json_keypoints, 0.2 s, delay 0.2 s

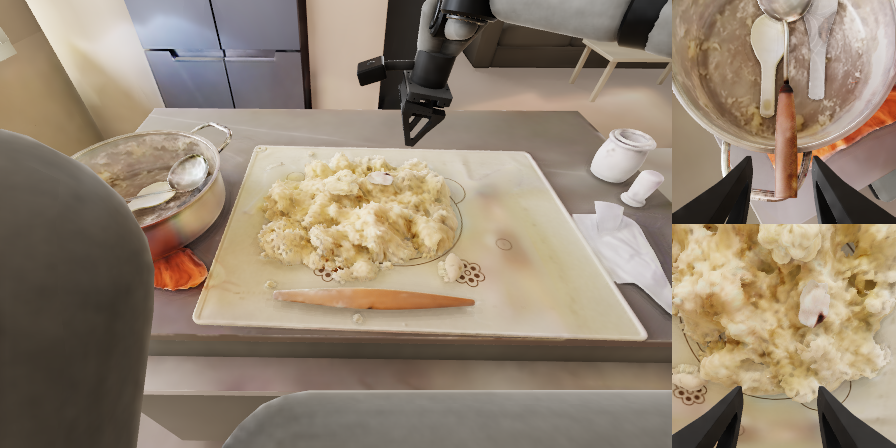R 579 -68 182, 1 14 -99, 100 -8 -1, 46. L 442 520 220, 45 -25 -86, -50 -87 0, 38. Base. Camera 66 61 484, 70 0 -72, 0 -100 0
{"right": {"points": [578.1, -84.7, 300.4, 546.0, -65.1, 181.8, 611.7, -70.4, 181.4]}, "left": {"points": [388.1, 550.4, 322.6, 427.6, 495.2, 219.5, 456.2, 545.3, 219.8]}, "base": [0.0, 0.0, 0.000]}

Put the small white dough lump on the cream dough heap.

{"done": true}
